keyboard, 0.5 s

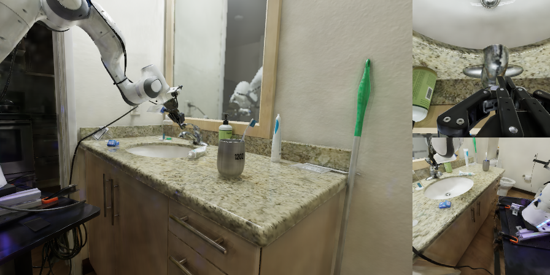R -124 98 1155, 45 81 37, -64 0 77, 8. Camera 203, 0 13 99, 100 -3 0

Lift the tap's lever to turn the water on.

> d22 r24 w17
